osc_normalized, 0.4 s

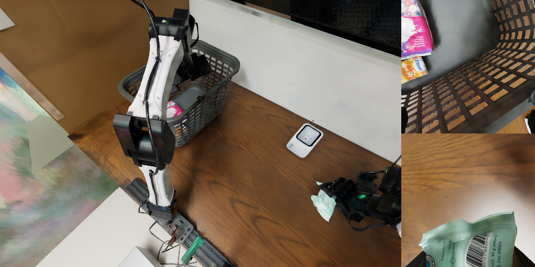R 369 -129 141, 28 43 -86, -8 -88 -47, 59. L 350 419 312, 41 11 -91, 82 -47 31, 96. Camera -30 69 755, 44 36 -83, 63 -78 0

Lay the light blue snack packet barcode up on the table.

[0.009, -0.143, -0.133, -0.236, -0.029, 0.037, -0.08, 0.021, 0.208, -0.247, 0.142, 0.259, 0.102, -0.99]
